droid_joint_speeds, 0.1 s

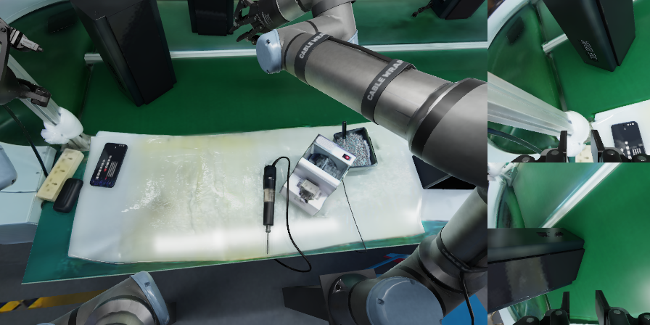R joints -69 -112 -90 -29 116 59, 710 -77 295, 38 61 -69, -33 -61 -72, 28. L joints -66 -66 -124 -41 84 46, 485 371 350, 62 16 -77, -27 -87 -40, 25. Camera 77 0 753, 44 -10 -89, -11 -99 5

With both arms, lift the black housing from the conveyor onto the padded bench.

[0.00, -0.15, 0.10, 0.15, 0.08, 0.15, 0.77, -0.09, -0.17, -0.03, 0.27, 0.07, 0.14, 0.80]
